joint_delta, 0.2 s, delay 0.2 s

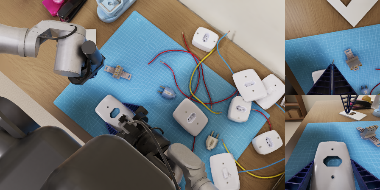R joints -43 -31 91 -86 11 -6 -45, 197 139 10, 1 91 -42, 100 -1 1, 84. L joints -20 73 -39 -128 57 77 -48, 246 269 74, 5 1 -100, 99 -13 5, 5. Camera 152 -17 1127, 14 11 -98, 64 -77 0

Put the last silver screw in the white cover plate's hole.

R500500500500500500500484 L419454427542393622516495
